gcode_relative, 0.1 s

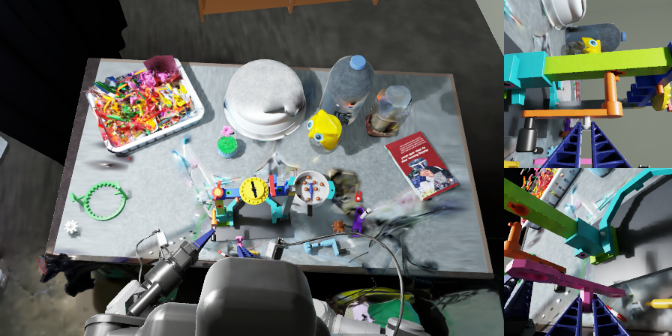R 300 13 125, 74 51 -43, 8 -71 -70, 12. L 339 105 152, 80 -59 -7, 1 -11 99, 11. Camera 39 -12 1326, 40 0 -91, 5 -100 2

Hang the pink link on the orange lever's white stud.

T1 G91 G1 X0.0 Y0.0 Z0.0 A0.0 B0.0 C0.0 S0.0
T2 G91 G1 X0.5 Y-2.8 Z1.3 A-1.0 B-0.1 C0.1 S0.0
